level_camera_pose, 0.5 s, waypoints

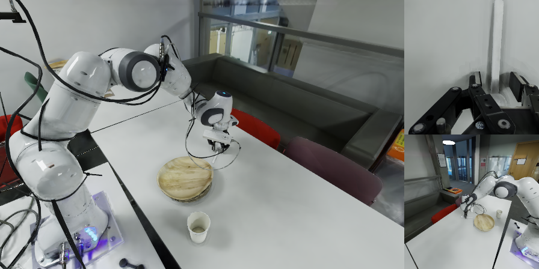R 103 733 791, 0 100 0, -94 0 34, 42. Camera 747, 1 62 78, 100 -2 0
R526683448500600500406500534042

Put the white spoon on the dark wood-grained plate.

R526679448500600500406500534000
